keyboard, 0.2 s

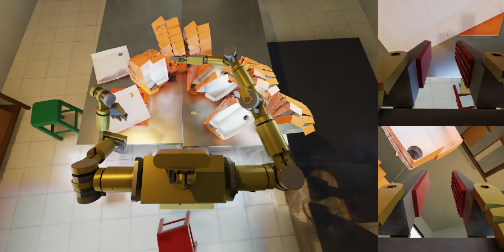R -89 826 724, -92 25 29, -38 -58 -72, 28. L -455 1063 410, 0 100 -4, 100 0 1, 28. Camera 1218, 0 95 32, 100 0 0

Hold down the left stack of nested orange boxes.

R> a16 f1 s9 k1 L> x1
